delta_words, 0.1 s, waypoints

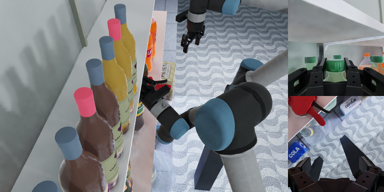R 232 674 955, 2 100 1, 72 -2 69, 85. L -49 648 705, -64 -26 72, 75 1 67, 30. Camera 982, 0 73 68, 100 0 0

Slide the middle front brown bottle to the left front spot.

L right 2 up 6 near 2 tipaway 1 close 30
